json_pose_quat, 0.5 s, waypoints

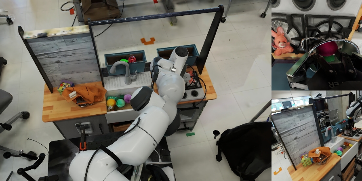R 707 -396 68, 25 1 -97, -7 100 0, 53. Camera -139 -80 1271, 53 -6 -84, -12 -99 0
{"arm": {"position": [0.707, -0.396, 0.068], "rotation": [0.125, -0.036, 0.992, 0.002], "gripper": 0.053}}

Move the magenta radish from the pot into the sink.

{"arm": {"position": [0.681, -0.366, 0.164], "rotation": [0.108, -0.009, 0.994, 0.006], "gripper": 0.013}}
